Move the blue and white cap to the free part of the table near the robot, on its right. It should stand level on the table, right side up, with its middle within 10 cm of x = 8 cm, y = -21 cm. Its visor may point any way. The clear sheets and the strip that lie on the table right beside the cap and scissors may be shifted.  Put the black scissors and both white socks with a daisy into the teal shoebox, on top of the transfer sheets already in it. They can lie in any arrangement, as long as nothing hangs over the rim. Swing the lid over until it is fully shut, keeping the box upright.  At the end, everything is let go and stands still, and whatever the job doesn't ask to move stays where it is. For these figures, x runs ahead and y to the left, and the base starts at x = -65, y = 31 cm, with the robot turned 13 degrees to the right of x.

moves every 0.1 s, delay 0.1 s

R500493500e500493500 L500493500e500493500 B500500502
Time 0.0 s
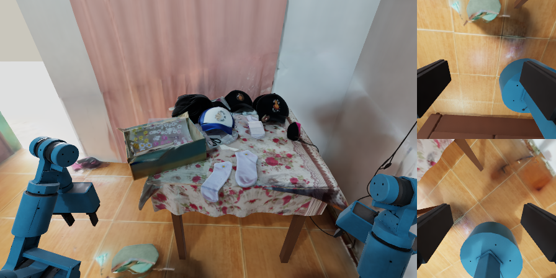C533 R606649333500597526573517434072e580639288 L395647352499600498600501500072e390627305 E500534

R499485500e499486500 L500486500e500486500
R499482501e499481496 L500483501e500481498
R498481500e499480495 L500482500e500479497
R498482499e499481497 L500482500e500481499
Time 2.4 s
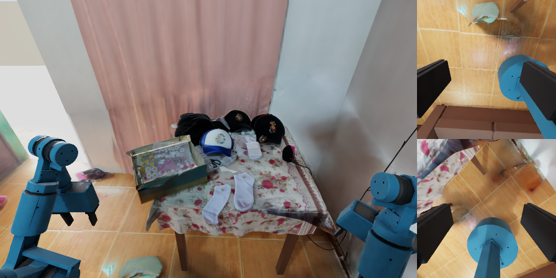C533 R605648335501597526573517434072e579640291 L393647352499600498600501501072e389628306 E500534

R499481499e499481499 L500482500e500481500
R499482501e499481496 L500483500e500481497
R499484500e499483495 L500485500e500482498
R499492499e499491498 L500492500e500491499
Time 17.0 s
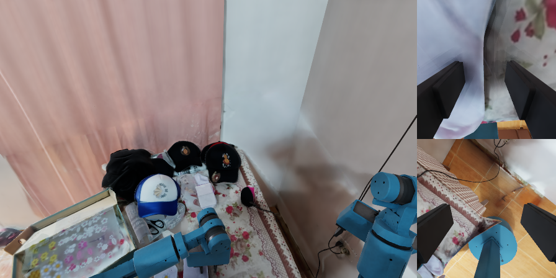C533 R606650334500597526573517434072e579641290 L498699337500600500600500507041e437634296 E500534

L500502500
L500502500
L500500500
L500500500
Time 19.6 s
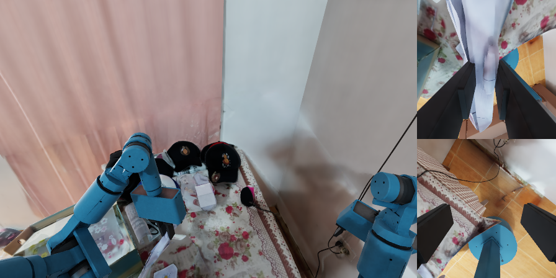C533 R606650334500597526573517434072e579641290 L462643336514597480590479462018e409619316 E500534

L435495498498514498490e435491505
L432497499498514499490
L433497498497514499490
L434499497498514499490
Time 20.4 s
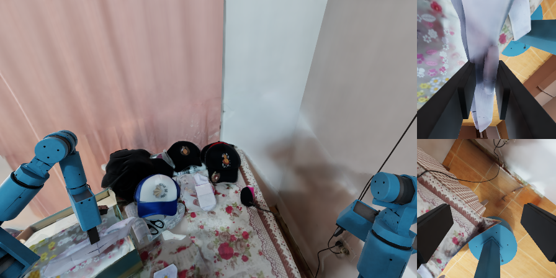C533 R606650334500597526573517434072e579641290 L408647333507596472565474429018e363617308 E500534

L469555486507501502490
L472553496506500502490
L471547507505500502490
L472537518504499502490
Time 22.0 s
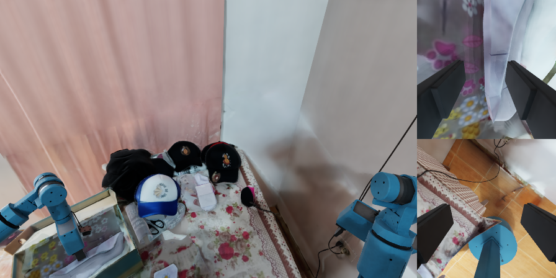C533 R606650334500597526573517434072e579641290 L386679342503599486566487426041e348624290 E500534

hold
hold
hold
hold
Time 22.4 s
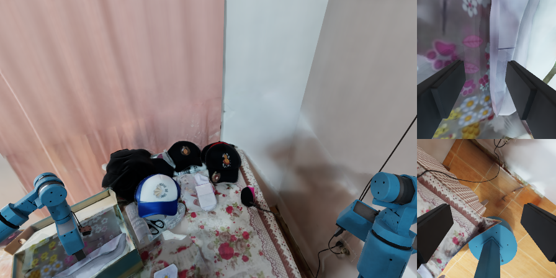C533 R606650334500597526573517434072e579641290 L386679342503599486566487426041e348623291 E500534

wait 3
L501486501
L502472502498500500500
L510459506495497500500
L517450509493495499500
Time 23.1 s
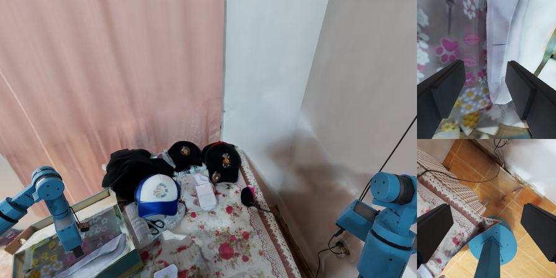C533 R606650334500597526573517434072e579641290 L387669342503598482567484428041e350620296 E500534

L536459506496493499500
L551471501499491501500
L560486495501492501500
L562496492504493501500
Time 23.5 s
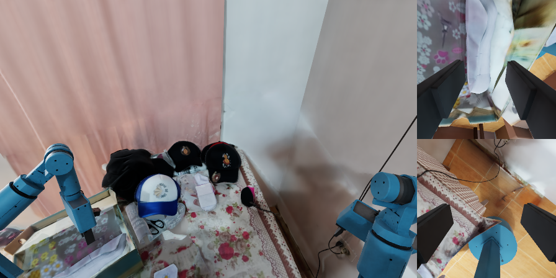C533 R606650334500597526573517434072e579641290 L406656343505598480577483438042e363619306 E500534

L562501490504493501500e550521507
L563501490504492502500e553519506
L563503488504492502500
L562504486504493501500
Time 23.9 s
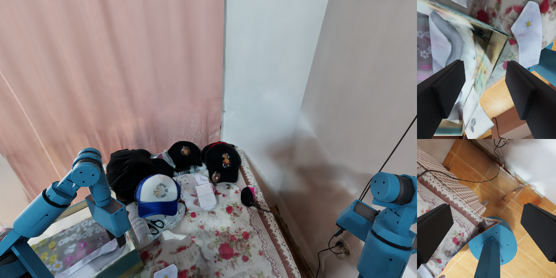C533 R606650334500597526573517434072e579641290 L432657339504599487585490448042e383626309 E500534

L558510481504492501500
L555515476504492502500
L548523468504492502500
L542530464504492502500
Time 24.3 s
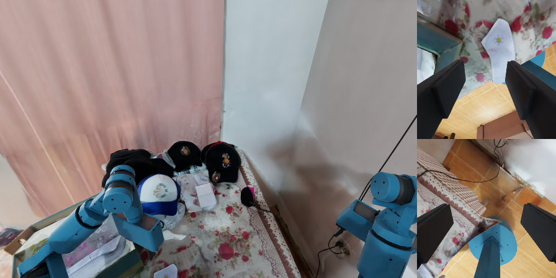C533 R606650334500597526573517434072e579641290 L454664330502600494591496460042e401634304 E500534

L533532463503493502500
L528531464503493502500e528529460
L521524471502495501500e526525462
L518518476501496500500
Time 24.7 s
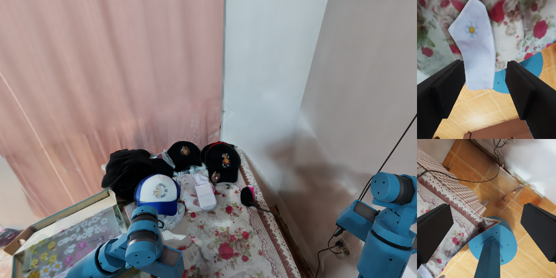C533 R606650334500597526573517434072e579641290 L467677315501600499595499469042e411644292 E500534

L508509488
L502502496
hold
hold
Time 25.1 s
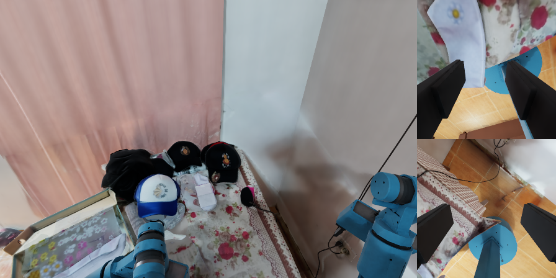C533 R606650334500597526573517434072e579641290 L468679312500600499596500471042e413648286 E500534

L500511500
L500523501
L498533501e496512479
L499539501500501501500e499514473
L500534498
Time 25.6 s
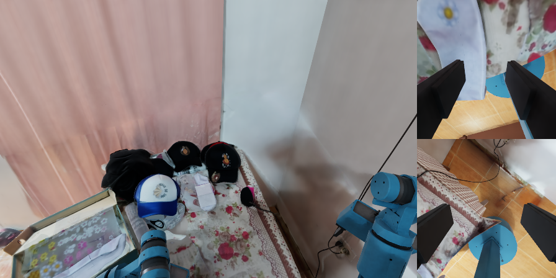C533 R606650334500597526573517434072e579641290 L468692314500600500596500471042e411650281 E500534

L499525499
L498513499e502505487
L499503499e505504490
L502500499
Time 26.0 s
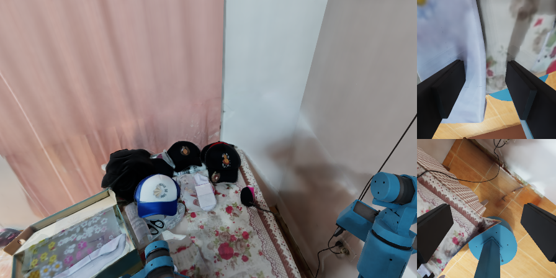C533 R606650334500597526573517434072e579641290 L468699313500600500596500471042e411653276 E500534

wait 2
L500500500
L500502500
L500502500e507503489
L500502500e509504487
L501502498
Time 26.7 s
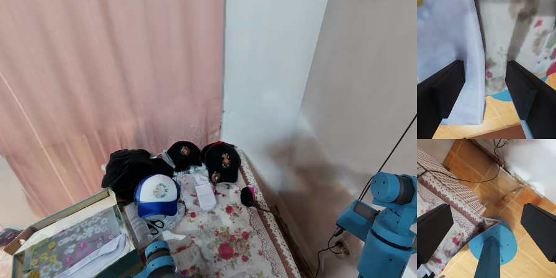C533 R606650334500597526573517434072e579641290 L469699314500600500596500471042e413653274 E500534

L500502499
L500502500
Le506502492
L500502500e507502491
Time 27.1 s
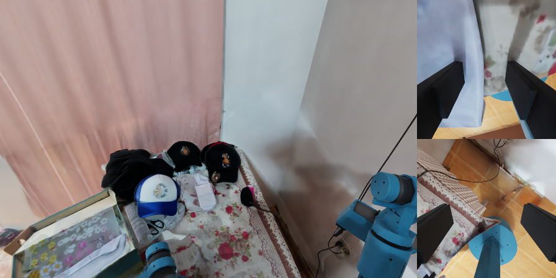C533 R606650334500597526573517434072e579641290 L468700314500600500596501471042e414654272 E500534

L501502499
L500500500
L500500500
hold
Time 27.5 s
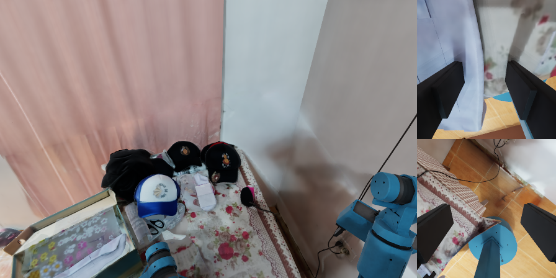C533 R606650334500597526573517434072e579641290 L468700314499600500596501471042e416654270 E500534

hold
L500500500500500500460
L500501500500500500460
L500501500500500500470
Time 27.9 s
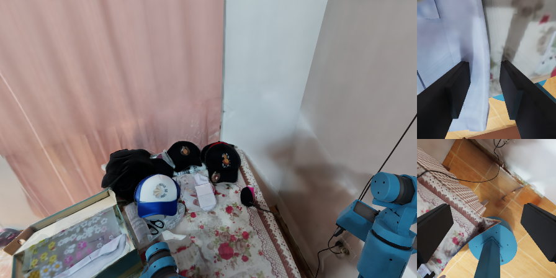C533 R606650334500597526573517434072e579641290 L468700314499600500596501471014e416654270 E500534

L500500500500500500486
L500499500500500500492
L500500500500500500492
L500500500500500500492
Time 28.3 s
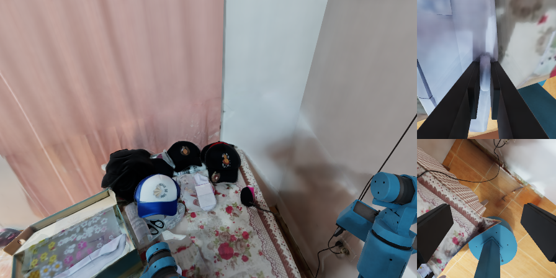C533 R606650334500597526573517434072e579641290 L469701313500600500596500471009e416654270 E500534

hold
hold
L499485500499502499492
L499469501497504498492
L499452504496506497492
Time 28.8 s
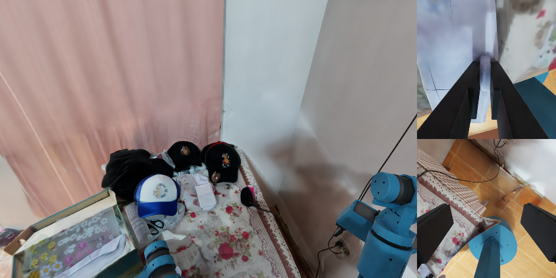C533 R606650334500597526573517434072e579641290 L468695313500600497595499468009e418653273 E500534

L499441504495508496492
L500436505495508496492
L500433505495508496492
L499432505495509495492e520469540
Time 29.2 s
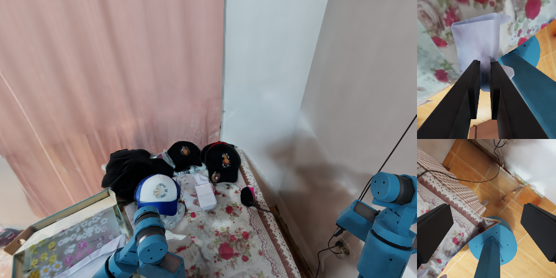C533 R606650334500597526573517434072e579641290 L466669314504599488590491457009e425645285 E500534

L498432506494509495492e519465541
L481439511495510496492
L469445514495510495492
L450465520496509497492e442471544
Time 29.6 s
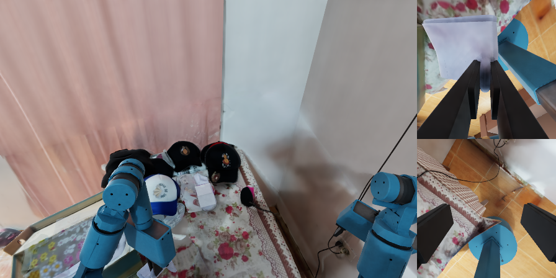C533 R606650334500597526573517434072e579641290 L460643316508597477581480445009e423632302 E500534

L440482523497509498492e437480529
L436492523497507498492
L435495523497506498492
L435498521498506498492e427482506
